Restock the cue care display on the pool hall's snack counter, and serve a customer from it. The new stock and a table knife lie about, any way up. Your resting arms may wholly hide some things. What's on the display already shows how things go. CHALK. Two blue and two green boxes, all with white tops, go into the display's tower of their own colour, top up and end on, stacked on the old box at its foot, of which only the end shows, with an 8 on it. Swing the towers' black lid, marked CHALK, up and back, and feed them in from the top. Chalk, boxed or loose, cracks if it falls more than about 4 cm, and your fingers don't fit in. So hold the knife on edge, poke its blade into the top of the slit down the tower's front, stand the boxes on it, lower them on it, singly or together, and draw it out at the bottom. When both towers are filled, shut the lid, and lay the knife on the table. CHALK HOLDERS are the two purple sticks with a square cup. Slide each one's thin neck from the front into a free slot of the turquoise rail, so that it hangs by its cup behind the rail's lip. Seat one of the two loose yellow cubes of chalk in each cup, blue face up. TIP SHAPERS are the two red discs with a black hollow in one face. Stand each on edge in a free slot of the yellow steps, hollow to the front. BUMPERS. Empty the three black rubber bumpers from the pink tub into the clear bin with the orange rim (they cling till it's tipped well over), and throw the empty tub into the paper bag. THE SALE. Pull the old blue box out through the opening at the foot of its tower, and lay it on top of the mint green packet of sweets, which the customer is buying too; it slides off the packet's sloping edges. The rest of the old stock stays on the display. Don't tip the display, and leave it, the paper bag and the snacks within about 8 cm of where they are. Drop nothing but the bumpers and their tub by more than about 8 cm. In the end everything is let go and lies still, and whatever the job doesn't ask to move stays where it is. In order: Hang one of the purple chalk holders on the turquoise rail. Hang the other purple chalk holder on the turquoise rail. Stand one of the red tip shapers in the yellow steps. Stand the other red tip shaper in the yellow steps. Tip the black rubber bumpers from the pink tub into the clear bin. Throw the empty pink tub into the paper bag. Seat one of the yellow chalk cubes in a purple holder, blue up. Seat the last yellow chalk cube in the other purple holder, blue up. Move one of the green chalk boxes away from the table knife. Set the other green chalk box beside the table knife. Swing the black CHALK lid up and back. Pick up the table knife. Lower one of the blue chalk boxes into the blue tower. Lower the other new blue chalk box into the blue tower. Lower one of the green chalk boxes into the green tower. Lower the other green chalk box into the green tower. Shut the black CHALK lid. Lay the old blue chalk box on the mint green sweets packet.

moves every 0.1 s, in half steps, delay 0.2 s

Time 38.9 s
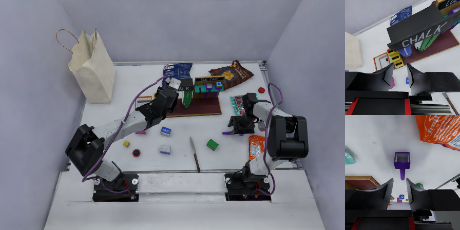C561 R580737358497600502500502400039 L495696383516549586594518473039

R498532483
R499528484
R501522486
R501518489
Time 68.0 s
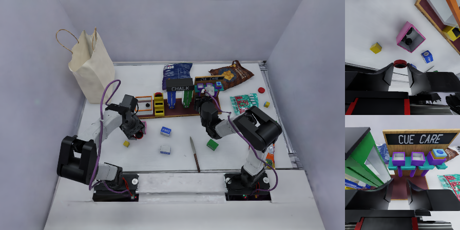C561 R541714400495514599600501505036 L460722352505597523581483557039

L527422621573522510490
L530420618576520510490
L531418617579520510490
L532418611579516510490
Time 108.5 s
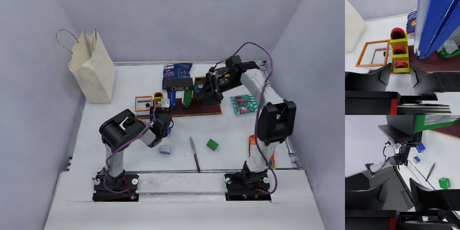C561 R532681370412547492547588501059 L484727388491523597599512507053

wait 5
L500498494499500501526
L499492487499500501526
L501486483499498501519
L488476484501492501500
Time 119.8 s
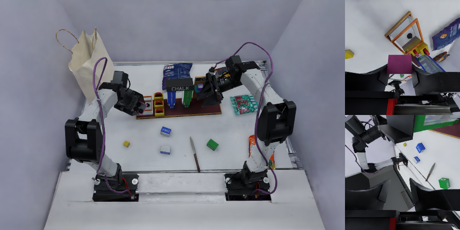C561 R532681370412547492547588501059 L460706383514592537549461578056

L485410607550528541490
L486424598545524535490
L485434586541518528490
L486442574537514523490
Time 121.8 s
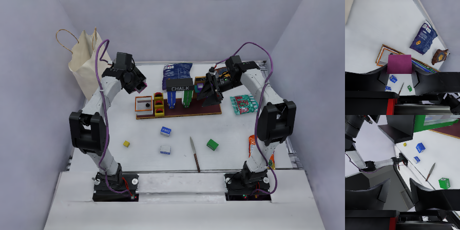C561 R532681370412547492547588501059 L459692406505577563575455549056

hold
hold
L499504496
L500504494
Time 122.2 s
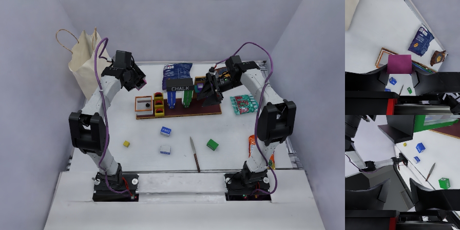C561 R532681370412547492547588501059 L459690407504576565575455548056

L500504494
L499504496
L499504496
L502504496
L502504496
L500504497
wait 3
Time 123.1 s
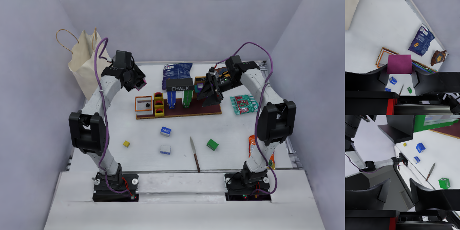C561 R532681370412547492547588501059 L459691407504576564575456548056

L501494510514504506490
L500486518527508516490
L500482521538512525490
L498476518546512531490
L503462513552514534490
L503450513557512535490
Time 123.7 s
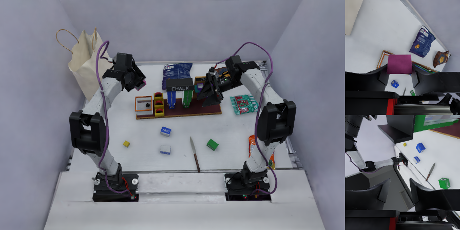C561 R532681370412547492547588501059 L458694408501572569581459542056

L501450513559510533490
L498454510559508533490
L497458508557506535490
L497456505559504533490
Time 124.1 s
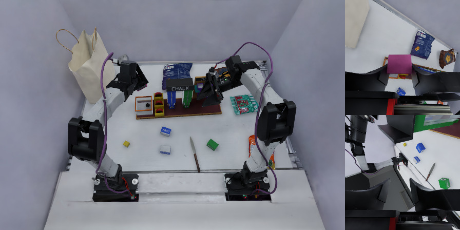C561 R532681370412547492547588501059 L460693408497556582589465527056

L497452503559500533490
L494448500560498532490
L495442497561494529490
L493438493559492528490
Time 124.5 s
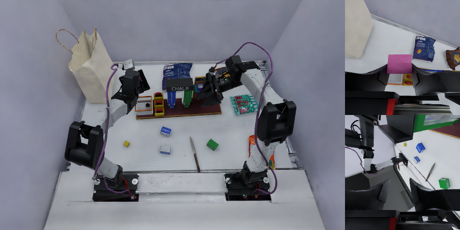C561 R532681370412547492547588501059 L460694407493539592596476517056

L492436488559488525490
L490436485558488523490
L490442482555484520490
L487450482551482519490
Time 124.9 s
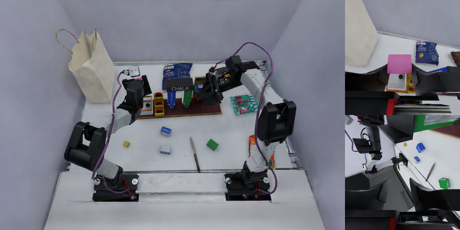C561 R532681370412547492547588501059 L461693406488518598598487514056

L488464481544480517490
L487478477540480515490
L487484474536480513490
L487488474532480512490
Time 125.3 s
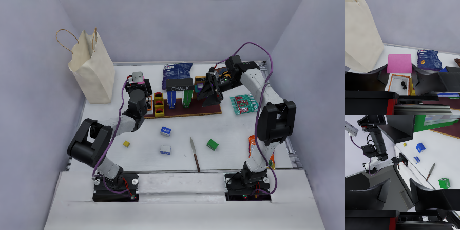C561 R532681370412547492547588501059 L461690405482498598598494518056

L489486475525484507490
L491488478518488502490
L493492480513492502490
L497504481508494503490
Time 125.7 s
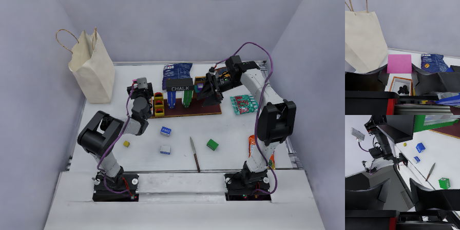C561 R532681370412547492547588501059 L460690403475487596597498525056

L502518482504496504490
L504520483
L501514483
L499508484
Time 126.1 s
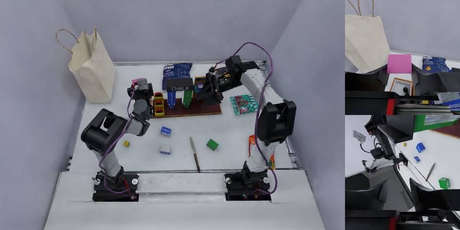C561 R532681370412547492547588501059 L460690403472484595596498528056

L499506484
L499510484
L499510484
L499510487
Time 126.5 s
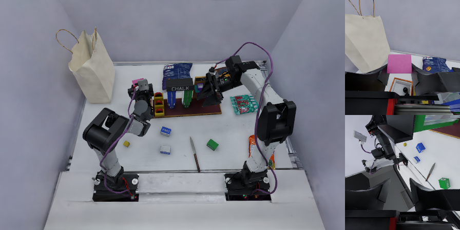C561 R532681370412547492547588501059 L460690403471482594596498529056

L500506492
hold
hold
hold
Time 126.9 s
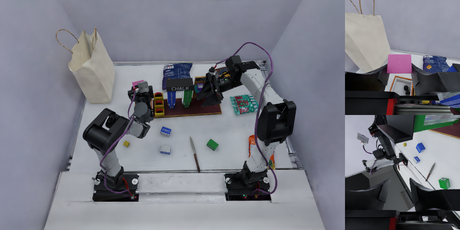C561 R532681370412547492547588501059 L460691401472482594596498528056

hold
hold
L490480501497502497490
L483456502498504494490
L455428500499504490490
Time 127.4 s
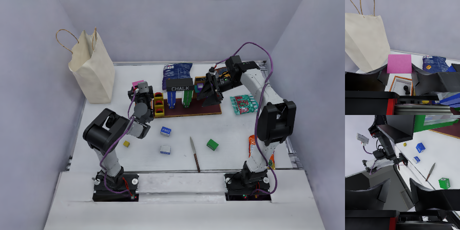C561 R532681370412547492547588501059 L460691401472482594596498528056

L432402502505504485490
L415390504506504486490
L417394507505506490490
L427396511499510496490
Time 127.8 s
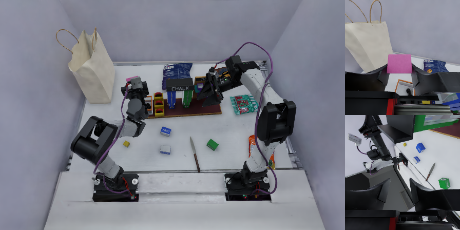C561 R532681370412547492547588501059 L450678400469481593595493531056

L433390514497512497490
L434386516496512498490
L434388513493514498490
L436392512492516500490
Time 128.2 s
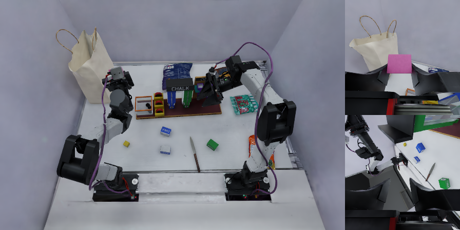C561 R532681370412547492547588500059 L436663400467480592594492532056

L436396512489518499490
L437398513486520499490
L438398515483524499490
L436398522483528499490
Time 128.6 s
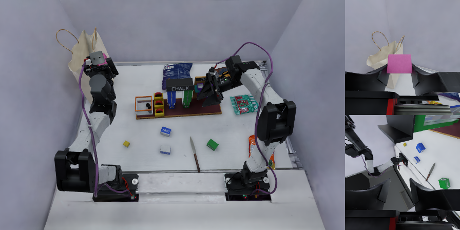C561 R532681370412547492547588500059 L422647403468482593595494532056

L434408532480532499490
L430430551477538502490
L428444561477542502490
L445484562477542502490
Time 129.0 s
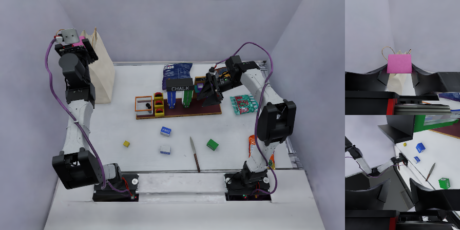C561 R532681370412547492547588500059 L409630406473484595596498527056

L464518559480540502490
L486538547482536500490
L495544545486532502490
L495534537491526505490
